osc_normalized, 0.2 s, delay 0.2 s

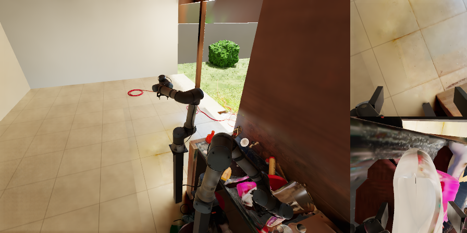R 290 -470 91, 11 70 -70, -16 71 69, 76. L -7 815 342, 9 25 -96, 93 -37 -1, 88. Camera -475 -993 1208, 28 81 -51, 95 -32 0

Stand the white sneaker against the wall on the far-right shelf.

[0.000, -0.002, 0.000, 0.000, 0.000, 0.000, -0.66, 0.000, 0.000, 0.000, 0.000, 0.000, 0.000, -1.00]
